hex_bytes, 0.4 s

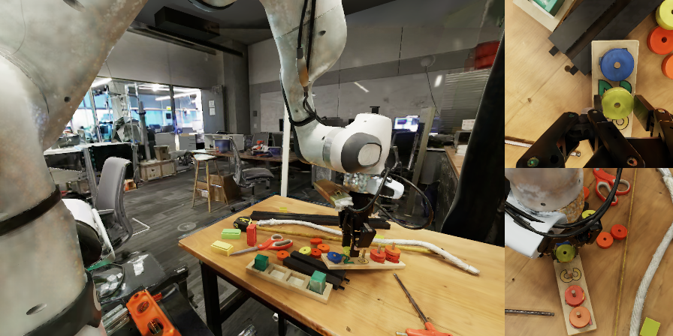R 251 339 527, -9 100 3, -8 -3 100, 35. Camera 398, -1 21 98, 100 3 0

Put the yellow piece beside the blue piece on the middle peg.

7398056D38057E77FFFFD
